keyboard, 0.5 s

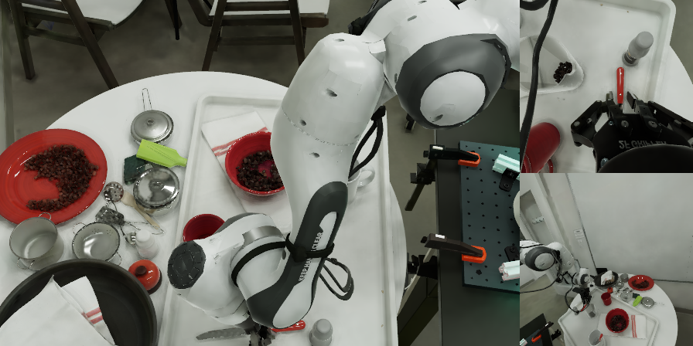R 17 1104 363, 37 93 5, 12 0 -99, 34. Camera 1132, 0 84 54, 100 0 0

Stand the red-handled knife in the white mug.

-
